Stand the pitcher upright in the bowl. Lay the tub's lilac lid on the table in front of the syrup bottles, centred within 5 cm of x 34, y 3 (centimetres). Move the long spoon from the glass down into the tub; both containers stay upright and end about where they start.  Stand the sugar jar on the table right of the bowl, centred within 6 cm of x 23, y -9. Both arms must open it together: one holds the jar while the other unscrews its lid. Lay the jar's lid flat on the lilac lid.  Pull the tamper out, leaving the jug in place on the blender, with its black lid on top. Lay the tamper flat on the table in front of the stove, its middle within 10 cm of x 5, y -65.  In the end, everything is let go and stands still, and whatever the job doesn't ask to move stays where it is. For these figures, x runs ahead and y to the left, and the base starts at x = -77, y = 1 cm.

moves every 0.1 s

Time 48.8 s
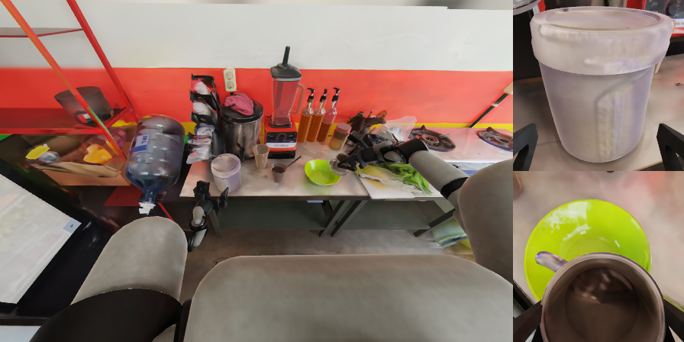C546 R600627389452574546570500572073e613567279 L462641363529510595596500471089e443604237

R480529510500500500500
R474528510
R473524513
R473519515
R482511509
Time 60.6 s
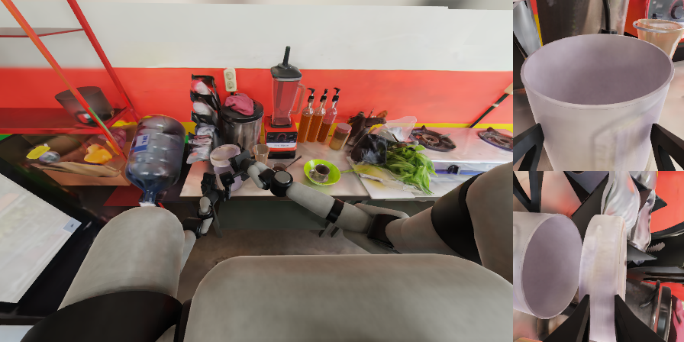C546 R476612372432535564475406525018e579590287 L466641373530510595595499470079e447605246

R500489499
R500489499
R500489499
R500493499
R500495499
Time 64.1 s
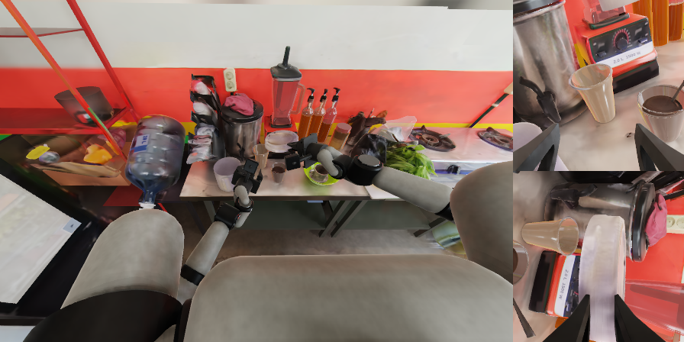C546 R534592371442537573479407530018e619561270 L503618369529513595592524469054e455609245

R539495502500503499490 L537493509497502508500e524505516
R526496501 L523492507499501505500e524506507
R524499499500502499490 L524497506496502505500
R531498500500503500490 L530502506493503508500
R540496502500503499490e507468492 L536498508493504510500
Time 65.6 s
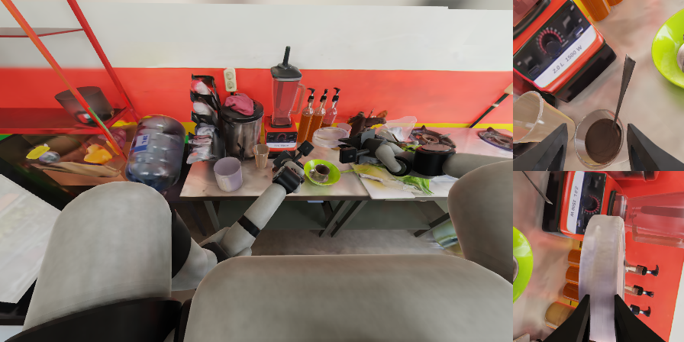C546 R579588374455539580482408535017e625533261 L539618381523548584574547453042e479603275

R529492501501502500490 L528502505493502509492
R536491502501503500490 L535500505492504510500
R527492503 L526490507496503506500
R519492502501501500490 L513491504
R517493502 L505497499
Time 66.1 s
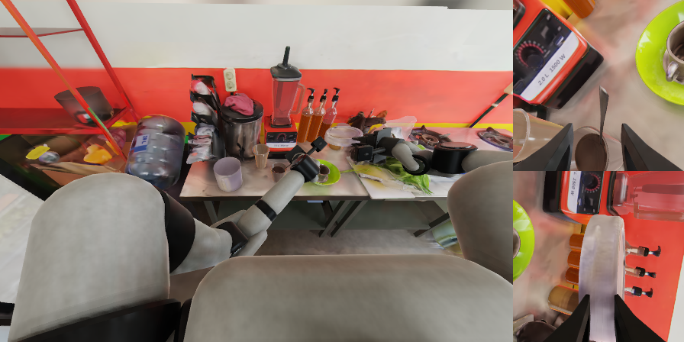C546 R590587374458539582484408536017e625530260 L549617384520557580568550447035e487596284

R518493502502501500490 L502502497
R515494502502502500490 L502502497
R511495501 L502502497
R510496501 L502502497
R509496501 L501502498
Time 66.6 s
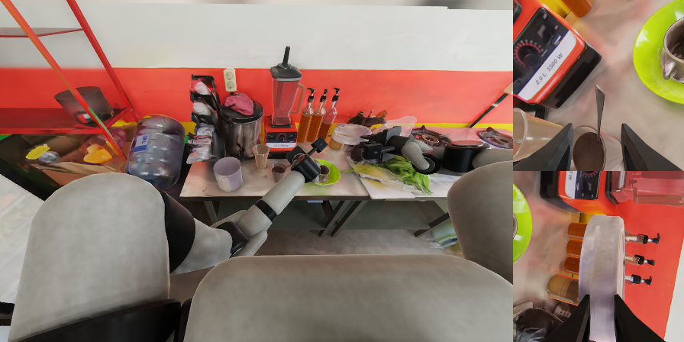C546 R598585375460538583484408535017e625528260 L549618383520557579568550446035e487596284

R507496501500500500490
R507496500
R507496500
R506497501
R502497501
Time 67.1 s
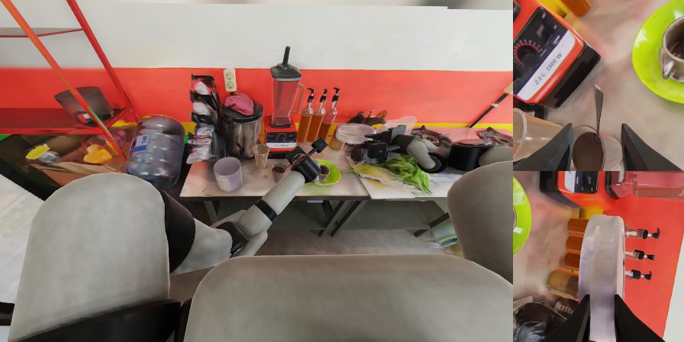C546 R601585375461539583484408535017e625528259 L549618383520558579568550446035e487596284

R500498500
R499498500
R499498500
R499498500
R500498501
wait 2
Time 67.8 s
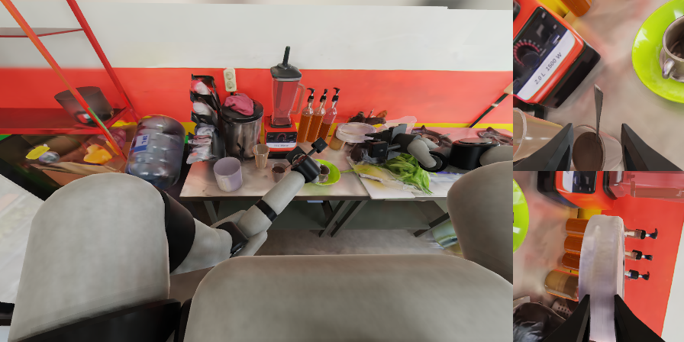C546 R601584375460538583484408535017e625528259 L549618383520558579568550446035e487596284

hold
hold
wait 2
L503506509
L505511516
L506509519
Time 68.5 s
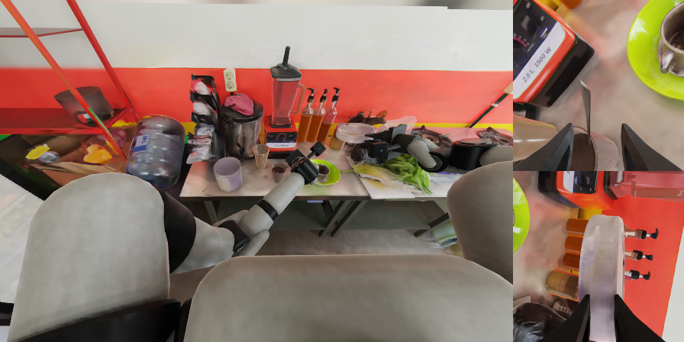C546 R601584375460538583484408535017e625528259 L550625385520560578566550444035e489596284

L506499518503500498500
L505495512503500498500
L502496510
L502497511
L502496512
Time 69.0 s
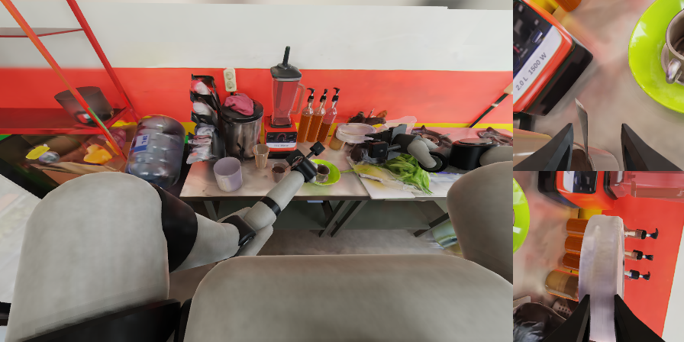C546 R601584375460538583484408535017e625528259 L552628389521560578566550444035e491594286

L503495511
L502495511
L502495511
L502495511
L501493508502499499465
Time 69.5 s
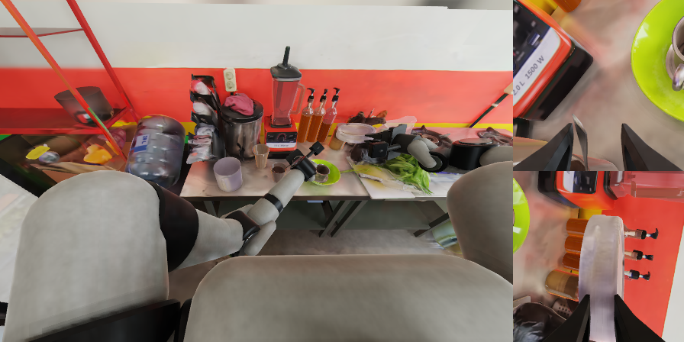C546 R601584375460538583484408535017e625528259 L553629392521560578566550444035e494592288

L501492505502499499465
L500492504502499499479
L501493503
L501495502
L501495502
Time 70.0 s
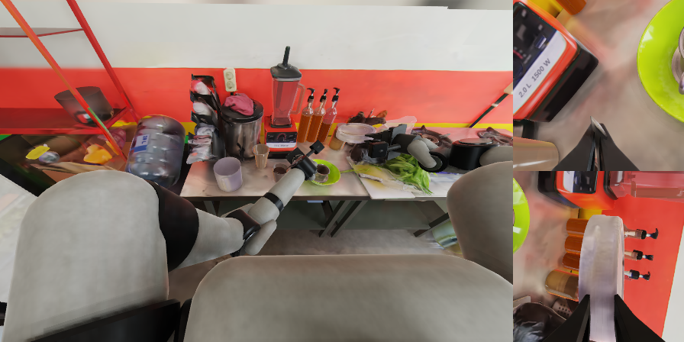C546 R601584375460538583484408535017e625528259 L552628393520558579566551446003e494591289

L501496502
L501496502
L501497501
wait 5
L500476500
L500454500
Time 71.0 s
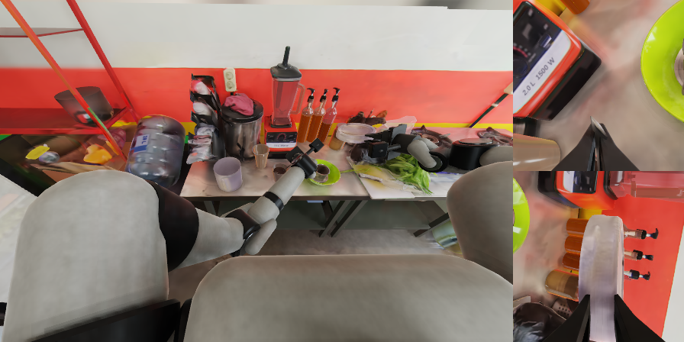C546 R601584375460538583484408535017e625528259 L551624394519558579568550447003e494590289

L501438501
L502439500
L497445498
L493448498
L481463497500501500498
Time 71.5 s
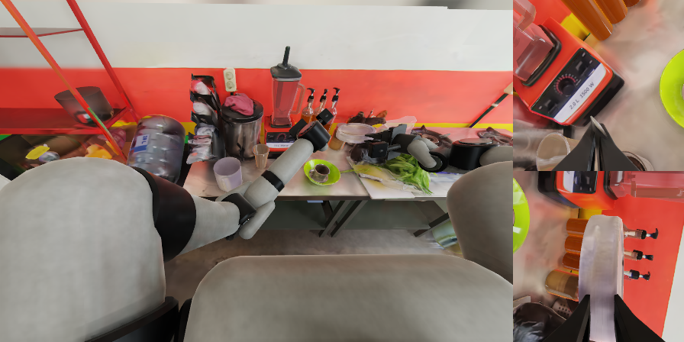C546 R601584375460538583484408535017e625528259 L551597394520558579568550447003e491584295

L471477496501501499498
L463494495499500499498
L460501495498499499498
L459500495498499499498
L460501494498500498498
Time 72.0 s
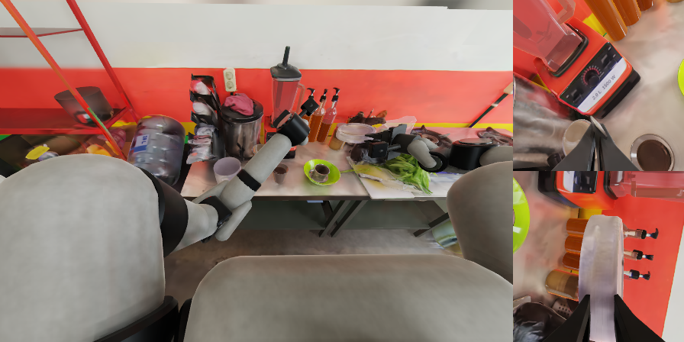C546 R601584375460538583484408535017e625528259 L535587392524554581570548447003e476586294

L474506496
L474506496
L471502493498501498498
L461501493
L473505497
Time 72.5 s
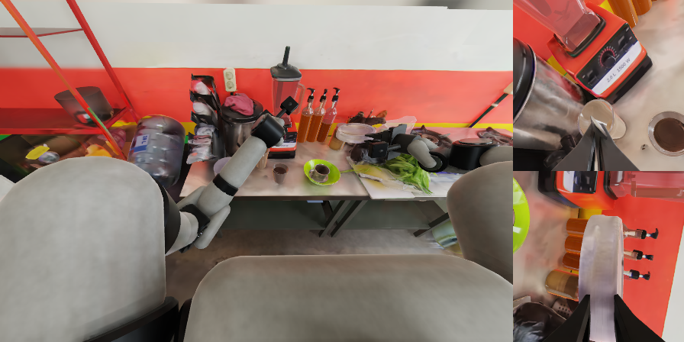C546 R601584375460538583484408535017e625528259 L519586390524554581572546448003e465589290

L478505495498500499498
L472500494498501497498
L460499495499500497498
L460502494
L464503492498501498498
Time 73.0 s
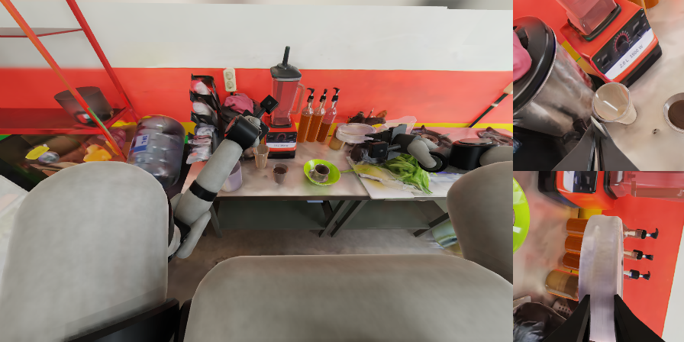C546 R601584375460538583484408535017e625528259 L504585388527553580574542447003e455591284

L466502493499500498498
L478502495
L485504494498501499498e485498492
L485502495e485497492
L480499497
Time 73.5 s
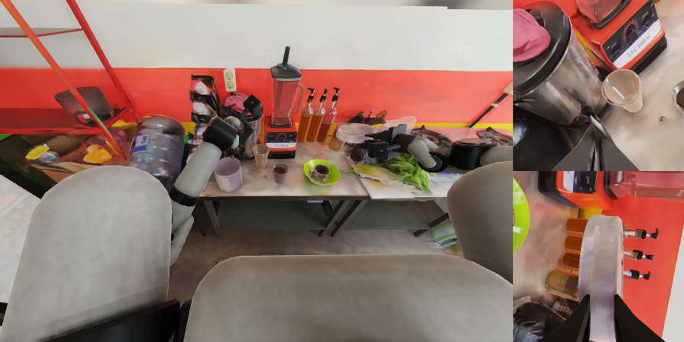C546 R601584375460538583484408535017e625528259 L493584386529553580575539447003e448591279

L485501497500500500498
L490502496
L492503496498501499498
L493502497
L493501498
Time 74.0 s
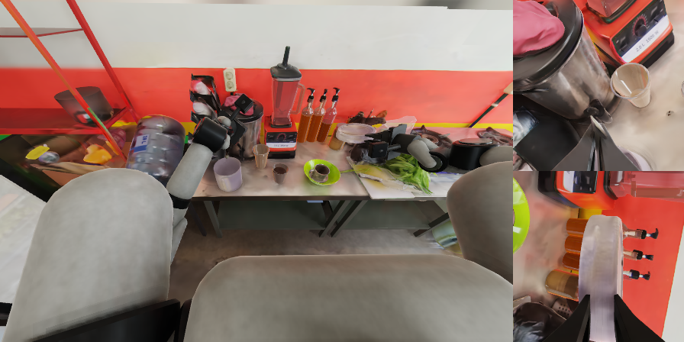C546 R601584375460538583484408535017e625528259 L488584385529552580576539447003e445592277

L494501497
L494501497
L496502497
L499502497
L501503498
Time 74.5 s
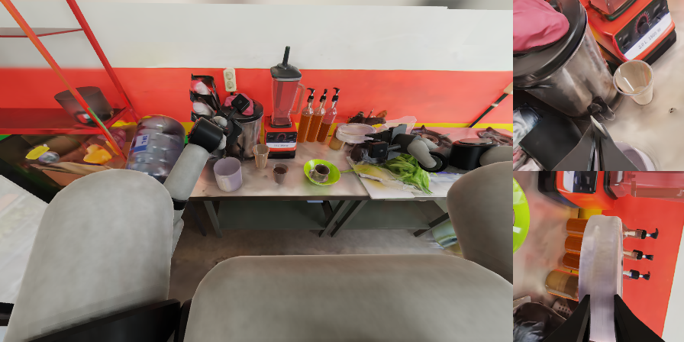C546 R601584375460538583484408535017e625528259 L486583385529552580576538447003e444592276

L501502498
L500502498
L500502498
hold
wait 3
L502514501
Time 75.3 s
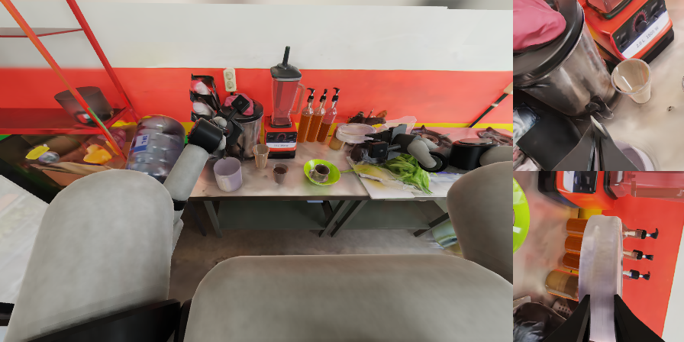C546 R601584375460538583484408535017e625528259 L486584385530553579575538446003e444592275

L503529501
L504539501
L502528501
L501523501
L500526503
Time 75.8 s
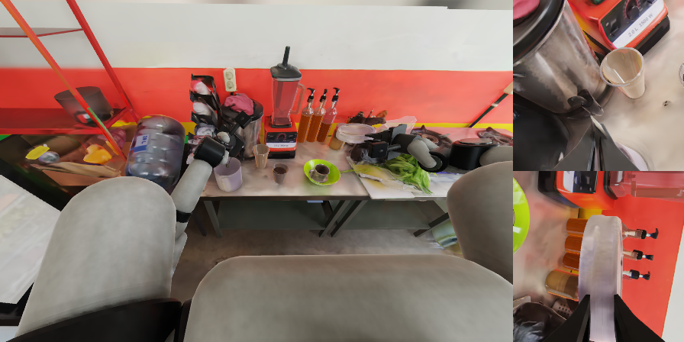C546 R601584375460538583484408535017e625528259 L487597385531553579575538445003e446597270

L501536502
L500529500
L501522500
L501520502
L501522502
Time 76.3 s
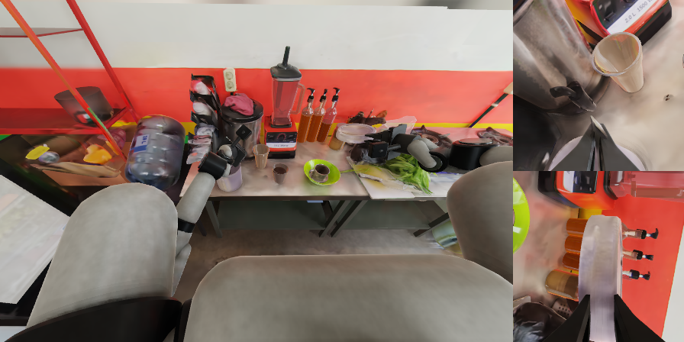C546 R601584375460538583484408535017e625528259 L487611385531553579575538446003e449600266

L500526499
L501517500
L502508501
L502507501e499499499
L501507502e499499499
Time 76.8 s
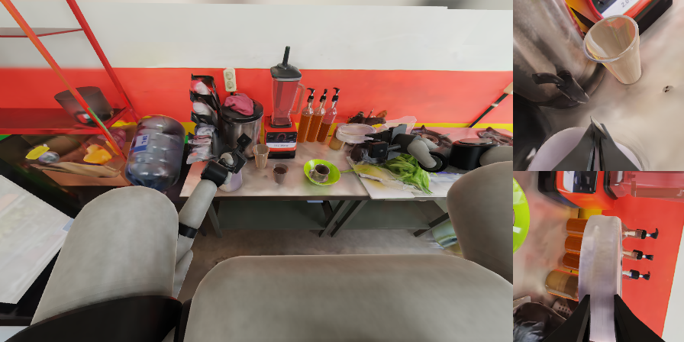C546 R601584375460538583484408535017e625528259 L487618385531553579575537446003e450602264

L501508501
L500507501
L501507500
L501509500
L501506500
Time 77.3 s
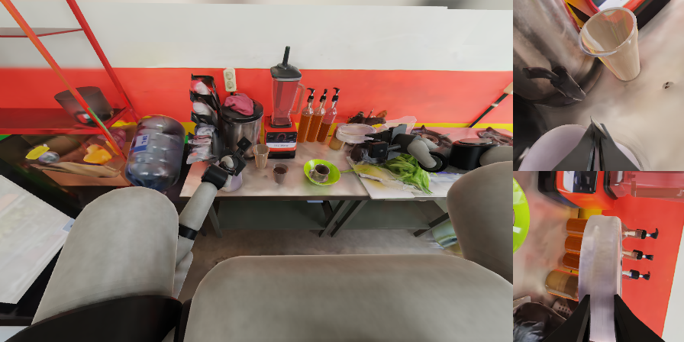C546 R601584375460538583484408535017e625528259 L487622385531553579575538446003e450602263

L501503500
hold
hold
hold
hold
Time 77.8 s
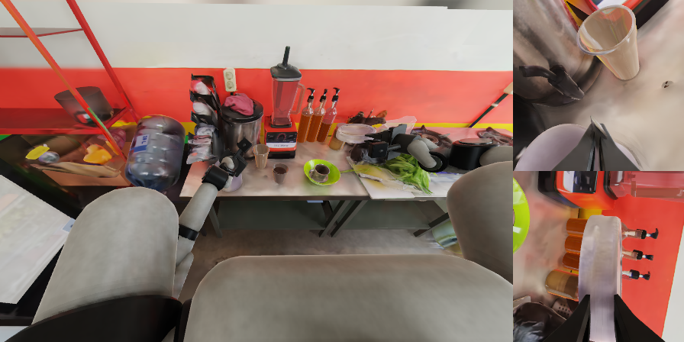C546 R601584375460538583484408535017e625528259 L487622385530553579575538446003e450602263

hold
hold
L495483488500500499525
L490467475500500499525
L490465472501503495527
L493477475500506492511
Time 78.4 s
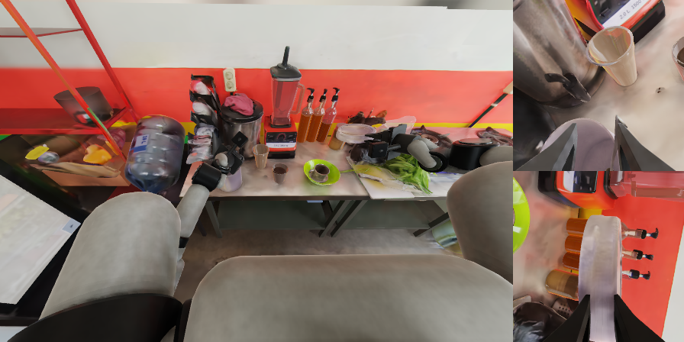C546 R601584375460538583484408535017e625528259 L485610377534549580576536446032e446603257

L498489475499509488516
L501491476499511486512
L502488478500511486518e495502478
L502488479500511486513e496501480
L502487478501511486518
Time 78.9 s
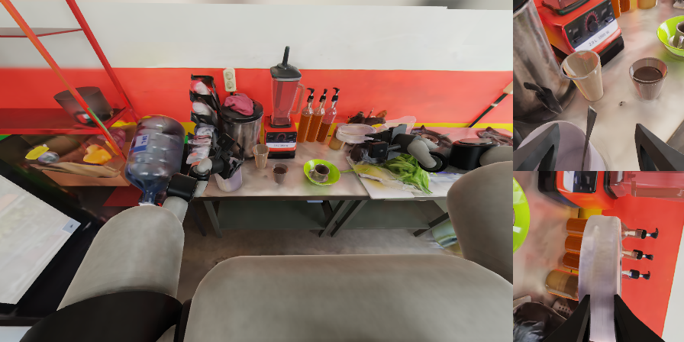C546 R601584375460538583484408535017e625528259 L485605367558537573572518433059e445605246

L502487478501511486512
L503487478500511485518
L502485479501510485512
L502484480501510485518
L502486479501510485512e500499489
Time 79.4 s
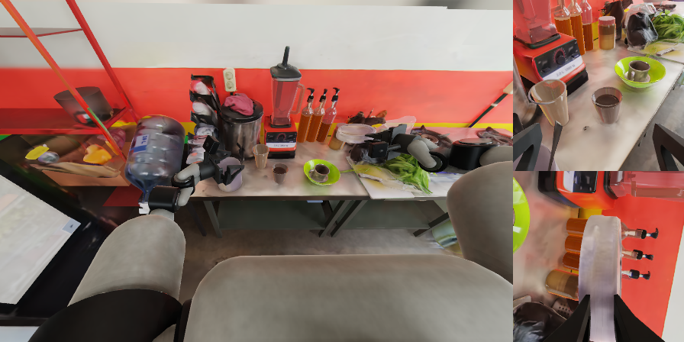C546 R601584375460538583484408535017e625528259 L487597357577516561562503421086e448607239

L501490487501507491507e496497494
L499500495499503498500
hold
hold
hold
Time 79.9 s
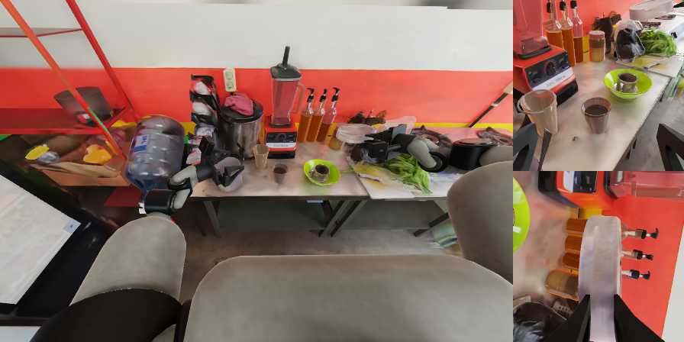C546 R601584375460538583484408535017e625528260 L487596355580512559559500419089e448607238

B504497500
B508494500
B512492499
B515490500
B516489500
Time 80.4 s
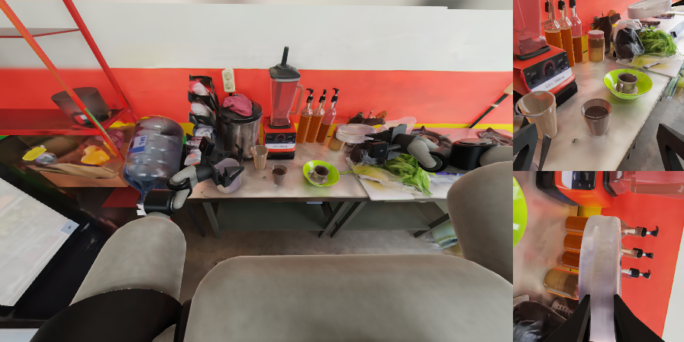C545 R597582376460538583484408535017e620526260 L482593355581512558558500419089e443604238

B516489500
B516489500
B516489500
B516489500
B516489500
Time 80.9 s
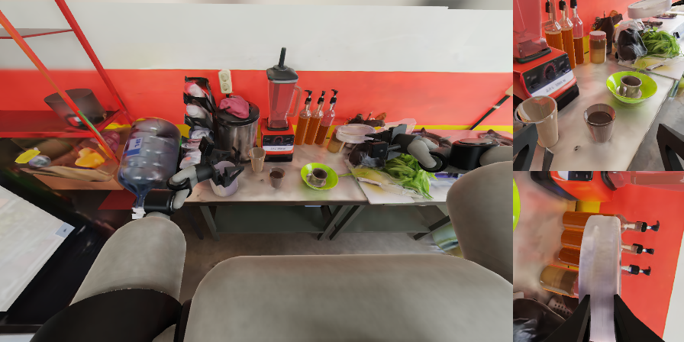C546 R599581378461538584485408535017e621525262 L484593359582512557557500418089e443604243

B516489500
B516489500
B515489500
B515489500
B515489500
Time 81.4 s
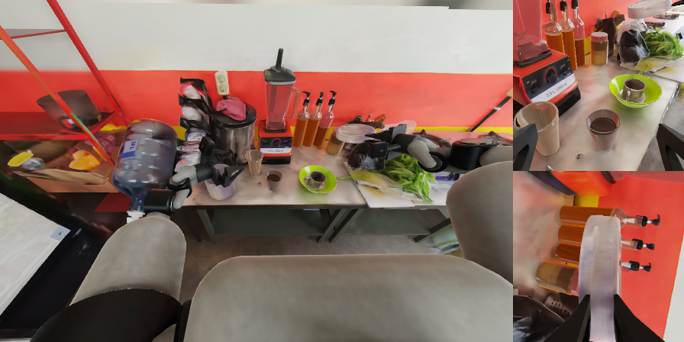C545 R602579377461538584484408535017e624523261 L487591358582512557557500418089e446602241

B516489500
B516488500
B516488500
B516488500
B516489500
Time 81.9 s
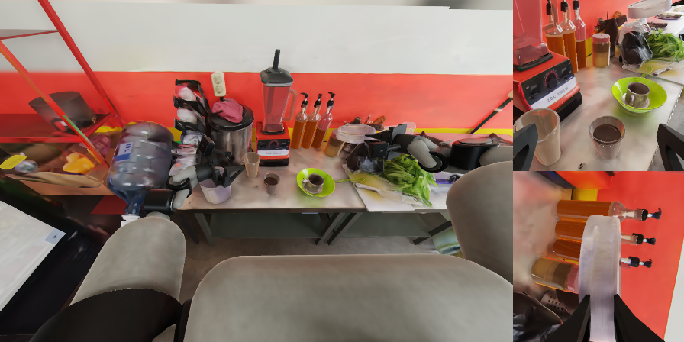C545 R599582377461538584484408535017e621526260 L484594357581512557557500418089e444605241

B516489500
B516489500
B516489500
B516489500
B516489500
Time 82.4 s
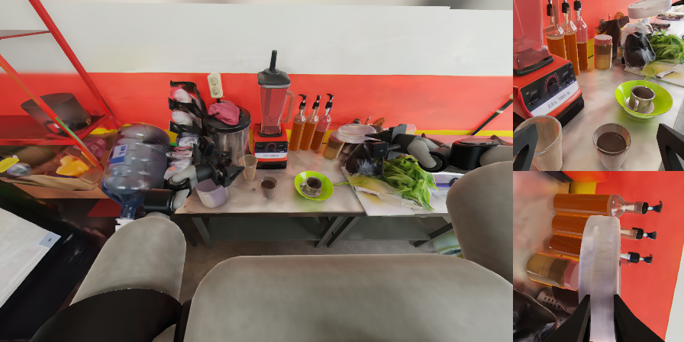C546 R600586373461538584484408535017e622529257 L485597354581512557557500418089e445608237

B516489500
B516489500
B516489500
B516489500
B515489500
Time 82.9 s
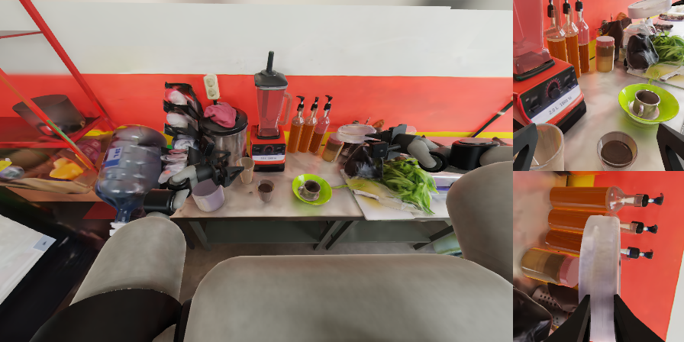C546 R601579375460538583484408535017e625522259 L487590355581512558558500419089e447601238

B515489500
B515489500
B516489500
B516489499
B516489500
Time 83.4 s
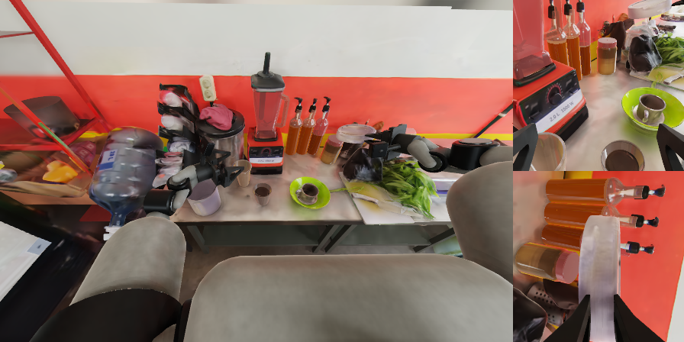C545 R603582374461538584484408535017e626526258 L489594354581512557558500418089e449604238

B516489500
B516489500
B516489500
B516489500
B516489500
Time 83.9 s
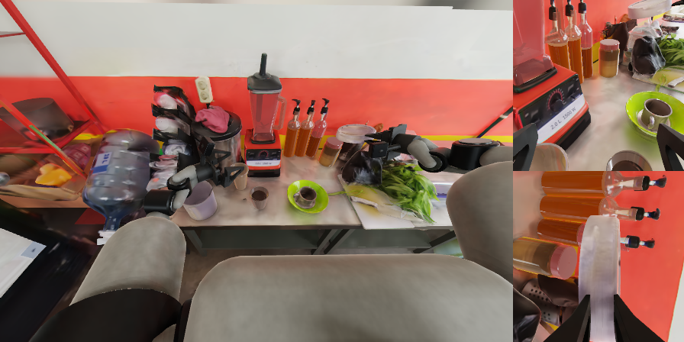C545 R598586372461538584484408535017e621529256 L483597352581512557558500418089e444608235

B516489500
B516488500
B516488500
B516488500
B516489500
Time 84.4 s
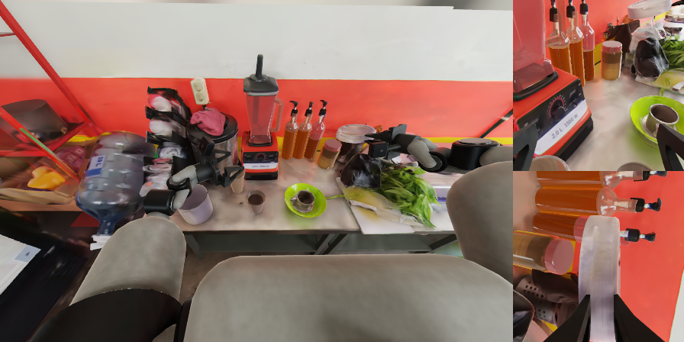C546 R599589376460538583484408535017e623533260 L485601356581512557558500419089e445612239

B516489500
B515489500
B515489500
B515489500
B516489500
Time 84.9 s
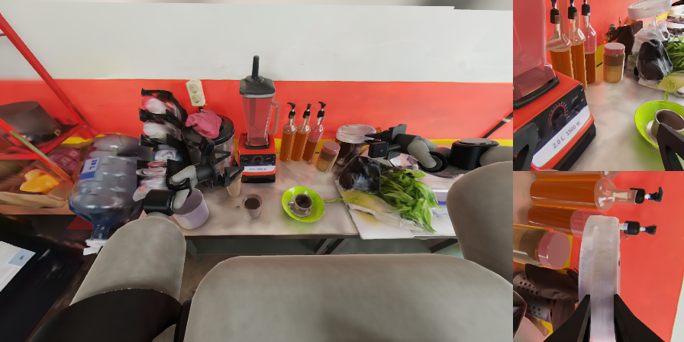C546 R596583376461538584484408535017e619527260 L481594356581512557558500418089e441605240

B516489500
B516489500
B516489500
B516489500
B516489500
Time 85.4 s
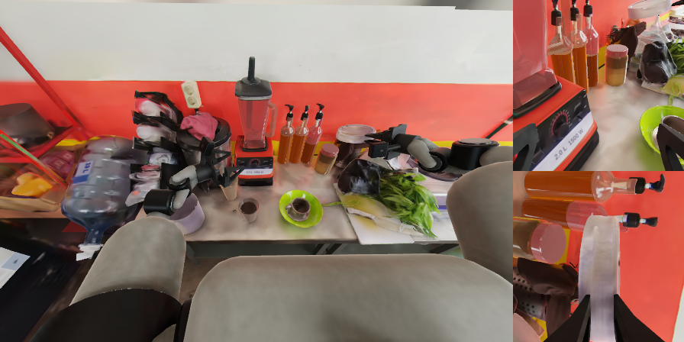C546 R600589374461538584484408535017e622533258 L486601355581512557557500418089e445612239

B516489500
B516489500
B516489500
B516489500
B516489500
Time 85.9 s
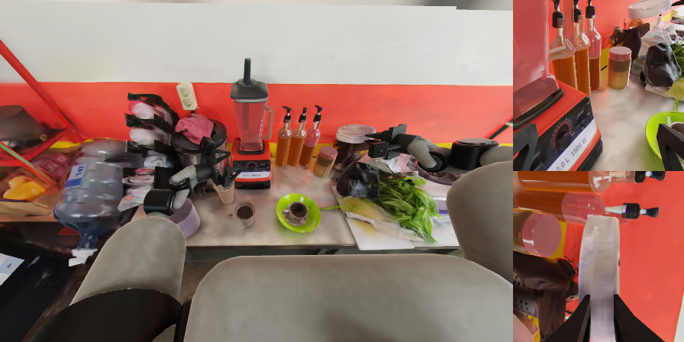C546 R599583374461538584484408535017e622527258 L485595355581512557558500418089e445606238

B516489500
B516489500
B516488500
B512491500
B508494500
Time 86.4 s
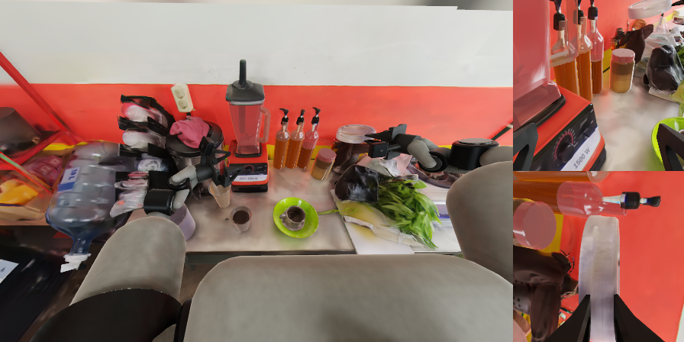C546 R597584376461538584484408535017e619528260 L482595357581512557557500418089e442606240

hold
hold
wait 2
R488508500500499500490
R476517500499497499490
R467524500498495499490
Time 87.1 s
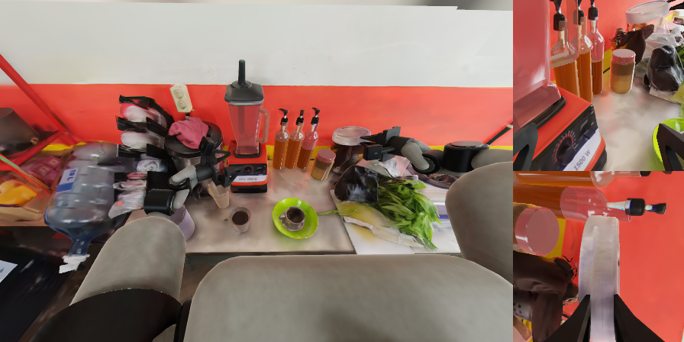C546 R592587376460539583482408535017e619530261 L482595357581512557557500418089e441606240

R478516500498497500490
R480515501499497500490
R476518502499496499490
R468522502498495500490
R478514500498497500490
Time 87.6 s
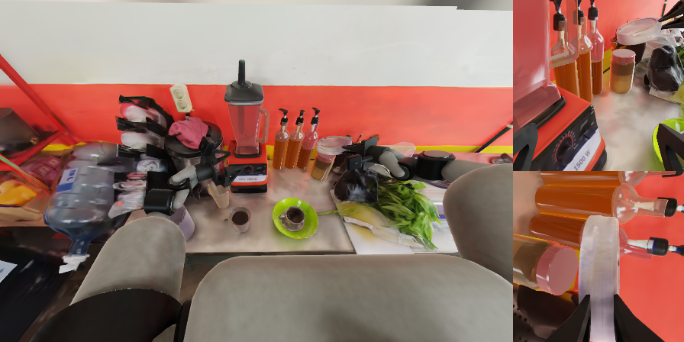C546 R580597376454543578479410537017e619540263 L482595357581512557557500418089e441606240

R479512501499497500490
R475517502499496499490
R468522502499495499490
R480514501
R480513501499498500490
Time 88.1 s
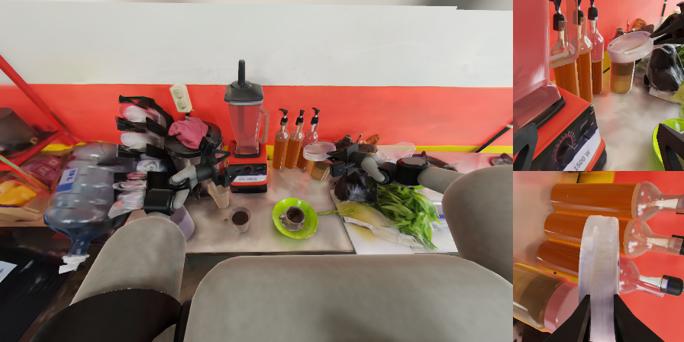C546 R569604376449544574476410537017e618548265 L482595357581512557557500418089e441606240

R475518501498497499490
R468522501498495500490
R478516499498497501490
R480517499498497500490
R473519500498496499490
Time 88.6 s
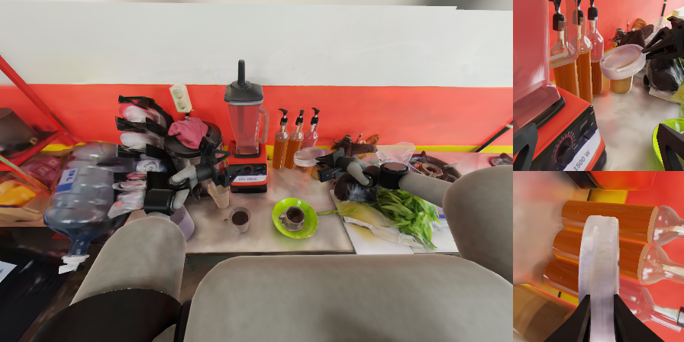C546 R559613377447547571471412537017e615558268 L482595357581512557557500418089e441606240

R465523500498494500490
R475514499498496501490
R482517500499497500490
R481524500499496499490
R474531498498495500490
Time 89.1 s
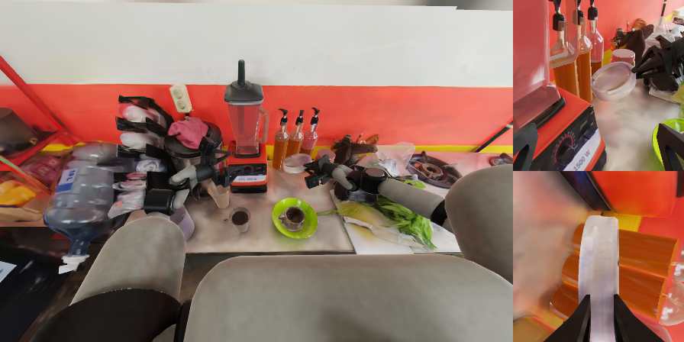C546 R549624377443549566467413537017e610568271 L482595357581512557557500418089e441606240

R478534497498497501490
R488535498
R494533498
R493522497
R493517498
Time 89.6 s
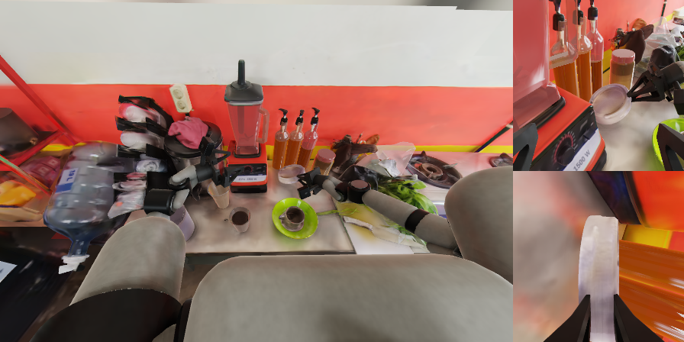C546 R546639377443551565466414538017e604577273 L482595357581512557557500418089e441606240

R494514499
R494514499
R495511499
R496508499
R496506499
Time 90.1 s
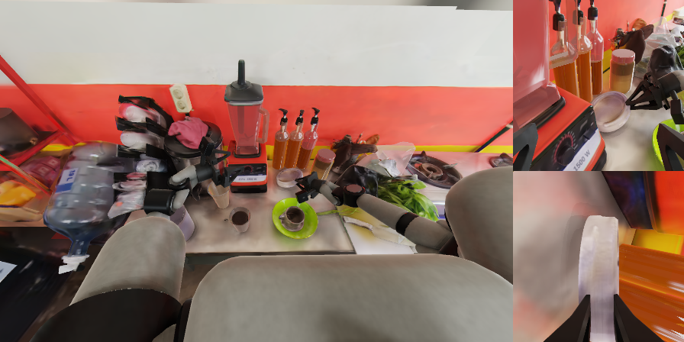C546 R545645376442550564467414538017e600581275 L482595357581512557557500418089e441606240

R496506499
R496507499
R497509498
R499510497
R500508497
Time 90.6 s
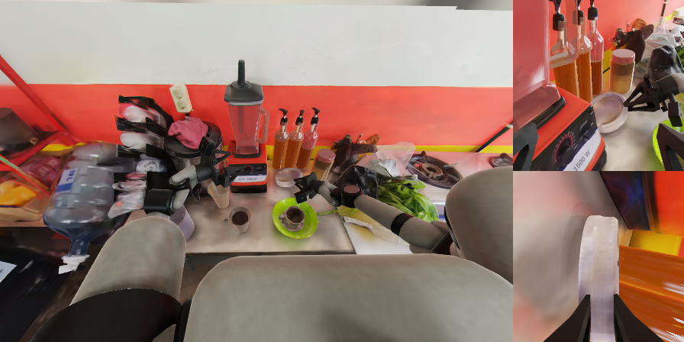C546 R544646378441548565468412536017e598583275 L482595357581512557557500418089e441606240

R501507496
R501507496
R500507496
R501507496
R501507496
R501507496
R501507496
R500508497498500499514
R498509497
R498509497498499499519
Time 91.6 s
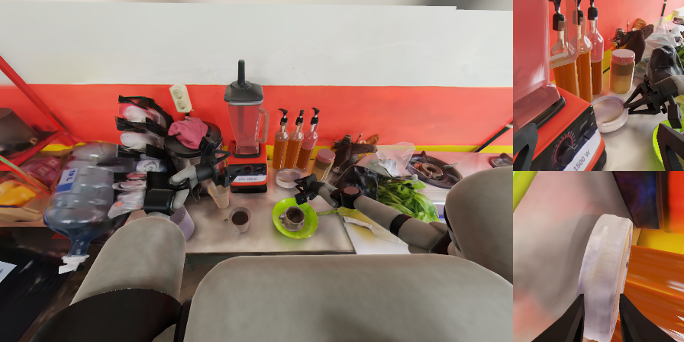C546 R545649377442550565467413538029e598583275 L482595357581512557557500418089e441606240

R493502500500499500510
R492499502500499500523
R492499503500500501520
R494501502500500500530
R494500502501499500520
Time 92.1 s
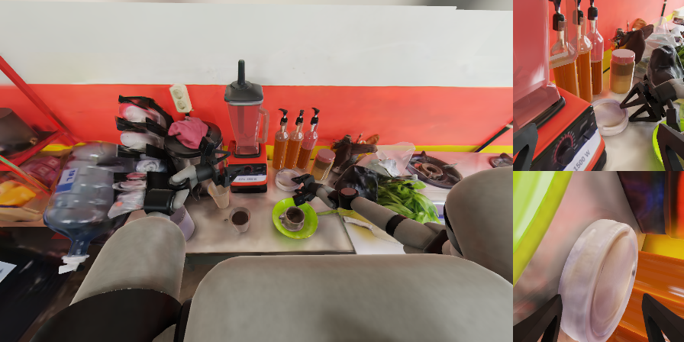C546 R543651377442551564467414539061e596585276 L482595357581512557557500418089e441606240

R504496491501499501511
R515494480
R518474479
R517459484
R507451494499502503500
